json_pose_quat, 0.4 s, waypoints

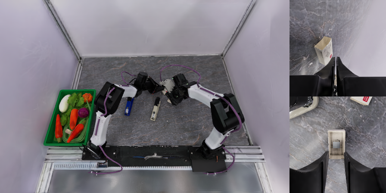R 317 -142 47, 28 33 -90, 78 -62 1, 27. L 423 -70 42, 44 -75 -50, 25 -43 87, 0. Camera -162 16 963, 49 3 -87, 0 -100 -3
{"right": {"position": [0.317, -0.142, 0.047], "rotation": [0.091, -0.877, -0.426, -0.202], "gripper": 0.027}, "left": {"position": [0.423, -0.070, 0.042], "rotation": [0.483, 0.835, 0.226, 0.133], "gripper": 0.000}}

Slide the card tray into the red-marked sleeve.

{"right": {"position": [0.348, -0.135, 0.056], "rotation": [0.080, -0.897, -0.373, -0.224], "gripper": 0.025}, "left": {"rotation": [0.482, 0.836, 0.227, 0.132]}}
